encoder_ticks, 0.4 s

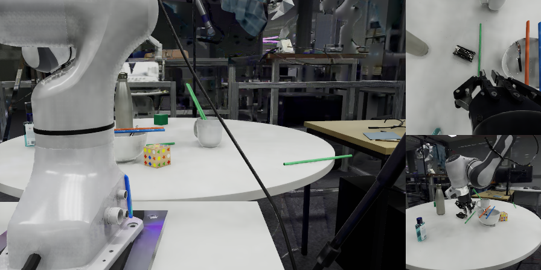R joints 18 27 4 -115 -42 132 -57, 579 133 84, 16 -46 -88, -94 -35 1, 26. Camera -490 -190 262, 98 0 -19, 0 -100 0
2254,2356,2089,742,1570,3549,1397,26

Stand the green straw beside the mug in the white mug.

2294,2428,2057,802,1508,3523,1461,26
